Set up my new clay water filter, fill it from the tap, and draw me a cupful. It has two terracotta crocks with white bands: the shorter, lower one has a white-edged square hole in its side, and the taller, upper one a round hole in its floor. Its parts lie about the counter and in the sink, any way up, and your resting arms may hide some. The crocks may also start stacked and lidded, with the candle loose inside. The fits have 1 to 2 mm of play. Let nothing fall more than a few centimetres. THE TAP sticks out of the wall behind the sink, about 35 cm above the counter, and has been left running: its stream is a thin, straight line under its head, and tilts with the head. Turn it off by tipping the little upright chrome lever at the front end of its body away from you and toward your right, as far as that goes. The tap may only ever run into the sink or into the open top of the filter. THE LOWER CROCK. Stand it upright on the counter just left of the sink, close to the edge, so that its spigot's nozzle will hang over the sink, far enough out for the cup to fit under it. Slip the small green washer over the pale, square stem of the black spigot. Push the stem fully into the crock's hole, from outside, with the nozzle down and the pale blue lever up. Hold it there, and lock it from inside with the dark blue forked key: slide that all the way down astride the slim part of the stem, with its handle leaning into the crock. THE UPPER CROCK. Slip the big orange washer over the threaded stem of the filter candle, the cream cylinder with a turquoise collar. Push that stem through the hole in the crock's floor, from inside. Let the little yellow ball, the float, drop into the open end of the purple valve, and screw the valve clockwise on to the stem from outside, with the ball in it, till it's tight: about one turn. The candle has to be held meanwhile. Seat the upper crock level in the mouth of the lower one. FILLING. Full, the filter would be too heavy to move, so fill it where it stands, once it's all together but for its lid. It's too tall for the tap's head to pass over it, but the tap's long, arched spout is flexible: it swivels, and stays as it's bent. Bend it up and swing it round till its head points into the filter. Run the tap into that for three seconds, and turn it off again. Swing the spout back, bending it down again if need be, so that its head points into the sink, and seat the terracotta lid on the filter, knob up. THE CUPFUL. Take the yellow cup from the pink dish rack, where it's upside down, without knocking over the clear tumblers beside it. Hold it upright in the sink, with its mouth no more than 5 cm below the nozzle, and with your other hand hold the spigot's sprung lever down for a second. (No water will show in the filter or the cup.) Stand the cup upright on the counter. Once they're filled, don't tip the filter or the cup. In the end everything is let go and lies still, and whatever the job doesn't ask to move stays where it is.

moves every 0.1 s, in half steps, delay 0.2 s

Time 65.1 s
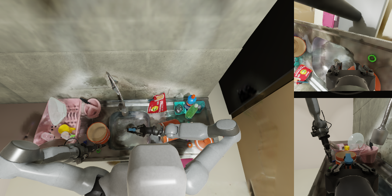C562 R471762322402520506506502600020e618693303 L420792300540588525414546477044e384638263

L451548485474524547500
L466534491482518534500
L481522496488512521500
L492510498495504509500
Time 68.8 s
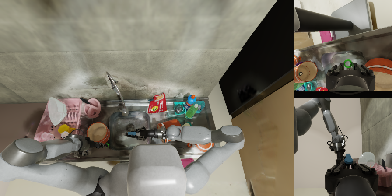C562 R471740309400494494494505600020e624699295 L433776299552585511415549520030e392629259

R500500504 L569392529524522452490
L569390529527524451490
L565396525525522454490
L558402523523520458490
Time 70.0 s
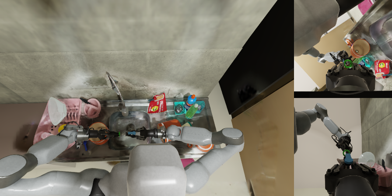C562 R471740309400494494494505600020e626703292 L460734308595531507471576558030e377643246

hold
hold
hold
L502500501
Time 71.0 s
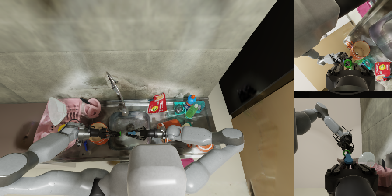C562 R471740309400494494494505600020e626703292 L462734309594535503470575559030e377642248

L513504498
L515506498
L514504497
L513504498
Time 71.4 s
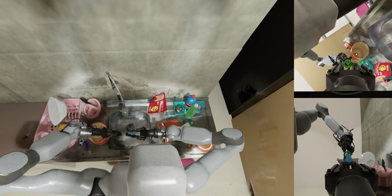C562 R471740309400494494494505600020e626703292 L464735309593536502470574559030e377642249

L514504499
L514502499
L514502499
L514504499
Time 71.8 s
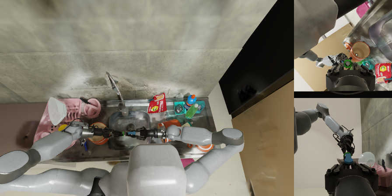C562 R471740309400494494494505600020e626703292 L466736309593537502470575559030e377643250

L513504498
L510502499
L505500499
hold
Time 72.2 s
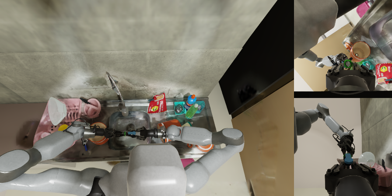C562 R471740309400494494494505600020e626703292 L468737309593537502470575559030e377643251

hold
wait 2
L501500498498500499518
L501500498497500501518
L501500498499500502514
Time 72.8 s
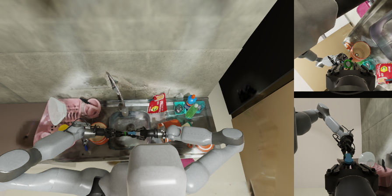C562 R471740309400494494494505600020e626703292 L469737310593536502470575559030e377643251

hold
hold
hold
hold
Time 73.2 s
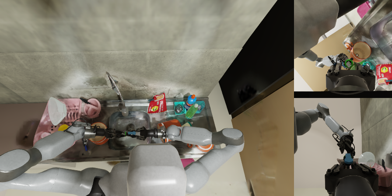C562 R471740309400494494494505600020e626703292 L469737309593537501470575559047e377643251

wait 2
L491498499
L482494499
L463488496
L445484495
L427488475503486518500
Re505512491 L415492452506476536500
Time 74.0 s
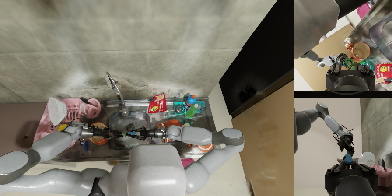C562 R471740309400494494494505600020e626703292 L464735308593536501470575559047e380640247

Re504514489 L413496427510468541500
L411504419514462539500
L415516417516460533494
L417526420516462528494
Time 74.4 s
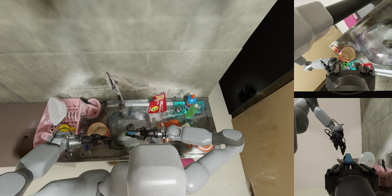C562 R471740309400494494494505600020e626705291 L445734299579558520442560555047e397624228

L422540428517462522494
L423550438519460518500
L427566447521460515500
L431578456523458516500
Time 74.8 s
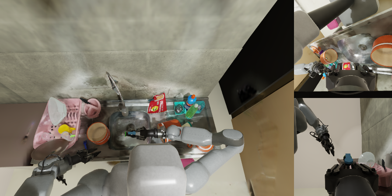C562 R471740309400494494494505600020e626705291 L427741284557568546419539543040e416619208

Re503512490 L439590473520456514495e454572417
Re503512490 L444598485518456513495e446596403
L448600506518458513495
L449602516514458511500
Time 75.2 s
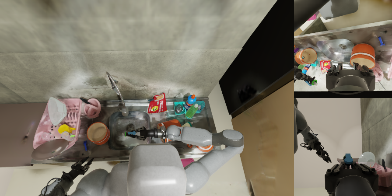C562 R471740309400494494494504600020e627706290 L411759277530565570405521521037e411630195

L451600527511460509500e436644432
L448602532509462508500e445660437
L443600541510464506500
L442602542509466505500
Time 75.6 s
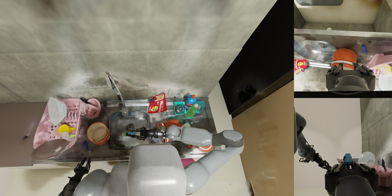C562 R471740309400494494494505600020e627706290 L399780281500560580401510493034e397656181

L447594543506470506500
L450586540504474505500e477638500
L466558529503482502500e499598495
Re502510492 L477536519502488501500
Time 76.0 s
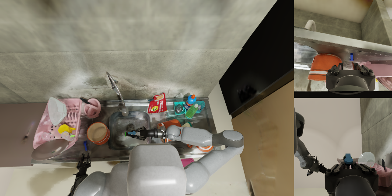C562 R471740309400494494494505600020e627707290 L386799289478555580405507469034e387685177

Re502510492 L490518508
L498506503
hold
hold
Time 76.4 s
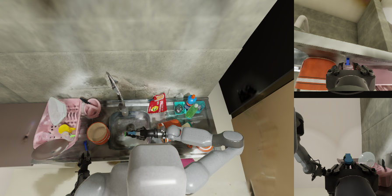C562 R471740309400494494494505600020e627708289 L382805293471554579408506462034e386698177

hold
L499506506
L495510513
L490516524501502503500
L488522532e495542509
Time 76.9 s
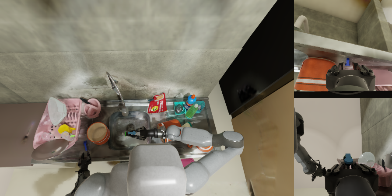C562 R471740309400494494494505600020e627708289 L382806293471554579408506462034e386699178

L491520527e499538506
L495512520
L498508511
L499504506
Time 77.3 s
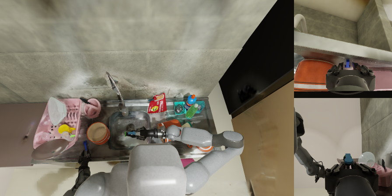C562 R471740309400494494494505600020e627708289 L380810299471554579407505463034e385705179

L500504500500500500467
L500502500500500500467
L500500500500500500479
L499500502500500500491
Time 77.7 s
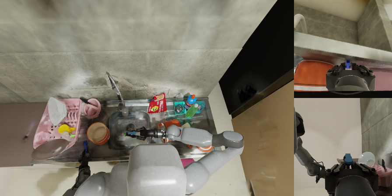C562 R471740309400494494494505600020e627708289 L380810300471554579407505463016e384706180

L499500502500500500491
L500500500500500500491
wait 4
R493514500499504497490 L500490500
R486528501500506496490 L500482500
R464560497499510490490 L502456497497508505491
R447590499498516485490 L502436492493516508491
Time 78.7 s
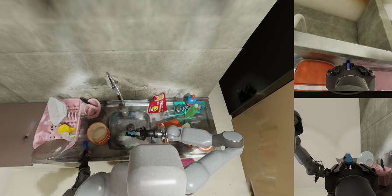C562 R470742310400496496496504600020e626709290 L380809300471554579407505463010e384704180

R434608489496518484490 L505414484486536520491
R429614486497520482490 L503400476478552529491
R429620486496518484490 L500396477473558533491e529330510
R431618487497516486490 L497392482474558536491e540340519
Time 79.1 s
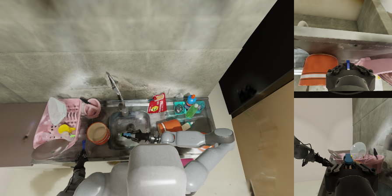C562 R460760312401507511511503599020e619717297 L380796297481558580402494481010e386687179

R434626493497516486490 L507398492472560535491
R436626494498514487490 L510406499471558534491
R439620496499514490490e420590501 L524418519472560532491
R442612496499514490490e423586492 L533430531472560532491e510424550
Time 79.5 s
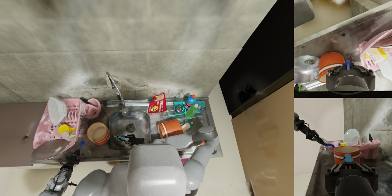C562 R448784313405518524525502597020e604732304 L381776293498570571408472526010e394658181

R456578495498510492490 L543448544473560530491e486440566
R471548494498504496490 L550462546468560530491
R486518501 L554472553469562528491
R495508501 L554474558471562529491
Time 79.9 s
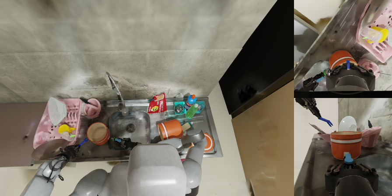C562 R439803313408524532533501594020e592746304 L388764299508585553434465567010e395644191

L548482556474558529491
L549484559475558527491e444496618
L545492553477552523491e452498623
L540496550481546521491
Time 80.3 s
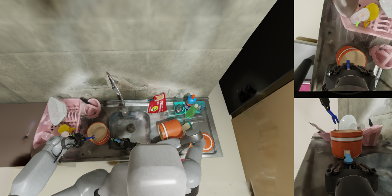C562 R438805313409525532533501594020e590748304 L398760309507595529476473593010e383643209

L536502540482540519491
L533506538483536518491
L531512535484534516491e520468615
L529514534485532514491e539456614
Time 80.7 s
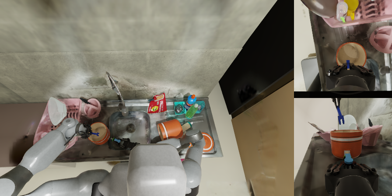C562 R438805313409524532534501594020e590748304 L405759317499599514510486599010e377643233

L521510524489524510491
L515508514491514507491
L504504505495506504491e519486527
Le512488512
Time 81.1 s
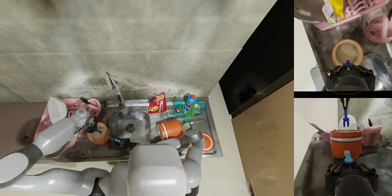C562 R438805313409524532534501594020e590748304 L410761323493600506529497595011e381637251

hold
hold
hold
R497500501
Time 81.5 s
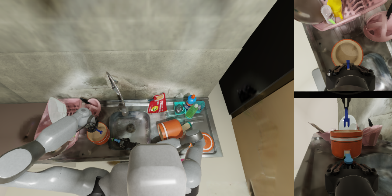C562 R438805313409524532534501594020e589748304 L411761323491600505531498595011e383636254

R496500502
R491498504502500501490
R485500505
R483498506503500502490
R481498505
R481500505
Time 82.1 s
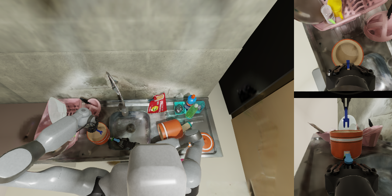C562 R436805314409524533534500594020e588748304 L411761323491600504531498595011e383636254

R481500505
R483500506
R484500504
R484500504
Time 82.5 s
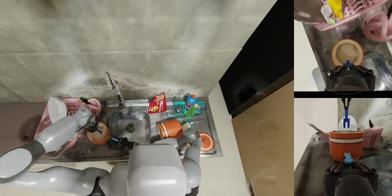C562 R433805315408523533534500594020e585750305 L411761323491600504531498595011e383636254

R483500506
R483500506
R484500504
R487500502
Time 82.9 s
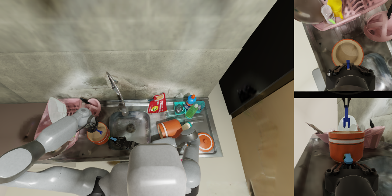C562 R429805317408523533534500594020e582750305 L411761323491600504531498595011e383636254

R492500502
hold
hold
hold
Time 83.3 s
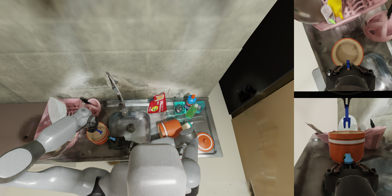C562 R427805317408523533534500594020e580751306 L411761323491600504531498595011e383636254

hold
L503510499
L504518498
L507542497
L509560496501502503491e514500550
L514568492e520500561
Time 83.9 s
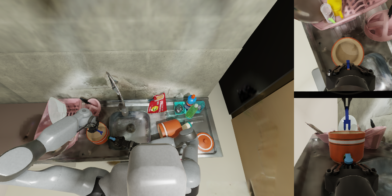C562 R427805317408523533534500594020e580751306 L411764323492600505531498595011e384636256

L512568488
L512560488
L511548493e514508548
L509532496e520498537
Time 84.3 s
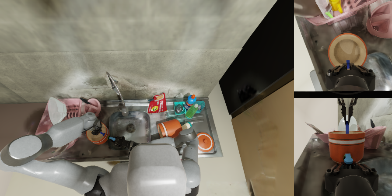C562 R427805317408523533534500594020e580751306 L413777323490599505531498595011e386638266

L503520495
L502510497
hold
hold
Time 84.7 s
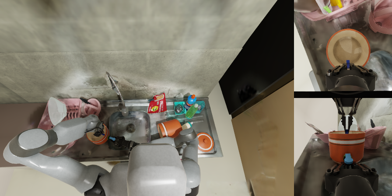C562 R427805317408523533534500594020e580751306 L415783322491599505532498595011e388639273

hold
L501500503
L501504503501502503491
L501510503
L502514501e518494520
L500510500e520490517
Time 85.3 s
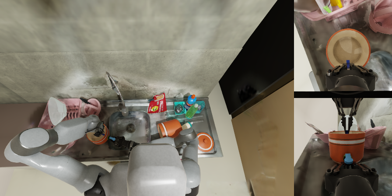C562 R427805317408523533534500594020e580751306 L415784322490599505532499595011e388639274

L498510496
L498514496
L499512497
L498512499e514498515
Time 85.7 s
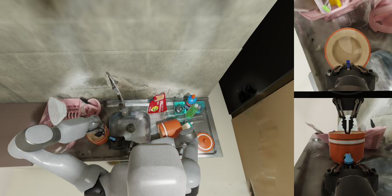C562 R427805317408523533534500594020e580751306 L415786323489599505533498594011e391638277

L498514499e515498518
L499514497
L499514497
L498514499
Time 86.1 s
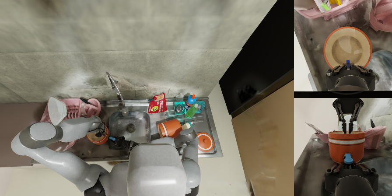C562 R427805317408523533534500594020e580751306 L415789322489599505533498594011e392639280

L498512499
L498512499e512500514
L500514500e515500518
L500500500
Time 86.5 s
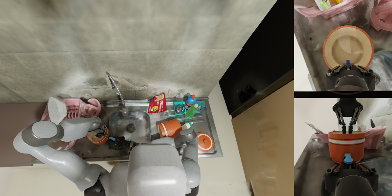C562 R427805317408523533534500594020e580751306 L415791322489599505533499595011e393640282

L500500500
hold
hold
hold
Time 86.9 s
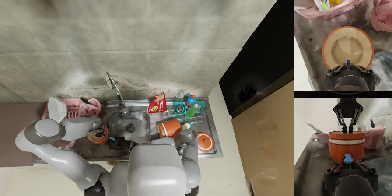C562 R427805317408523533534500594020e580751306 L414792323489599505532499595010e395639283

hold
R501500498500500500523 L503502499500500500522
R501500498500500500523 L503502499500500500522
R500500500500500500518 L501500498500500500518
R500500500500500500505 L500498500502500501505
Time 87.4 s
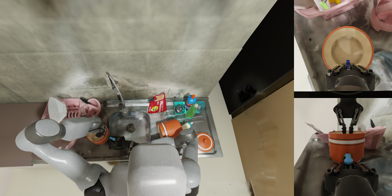C562 R427805317408523533534500594030e580751306 L414792323489599505533499595020e395639283

hold
hold
hold
hold
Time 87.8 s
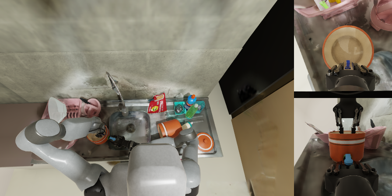C562 R427805317408523533534500594041e581751306 L414792323489599506533498595031e395639283

hold
R509496496 L500494500
R519494492 L501486498
R544490489499500497500 L502466497
R567488486501498494500 L506452494
R600476508503492479500 L505440499
R622468531504488465500 L504438498
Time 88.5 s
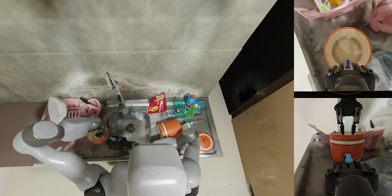C562 R433803315408524532533499594041e586747306 L415787323489599506533498595031e395636280

R627446564507488465507 L502454501
R623446571507486465507 L501470498
R621448582508488467508 L500488496
R618448587507488472505e577392464 L499496497
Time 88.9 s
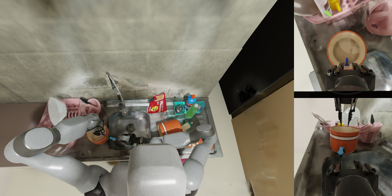C562 R455798319413544523522492597045e604728307 L415777323489599506533498594031e397630272

R618454587507488472506e567408458
R618454591509490473500
R620456592508490475505
R621458591506490474500
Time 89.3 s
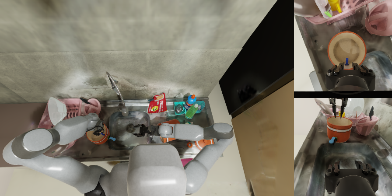C562 R478790332423562514507486599053e618707301 L415776323489599506533498594031e397629271

R623462587507490472505
R619460582507490472500
R622464577506490474506
R624468574506488474500
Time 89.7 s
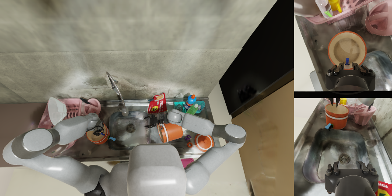C562 R502783346435575509494483598059e624694295 L415776323489599506533498595031e397629271

R629476565505490473505
R627478560506490474500
R632482553506488474505
R633486547505490473500
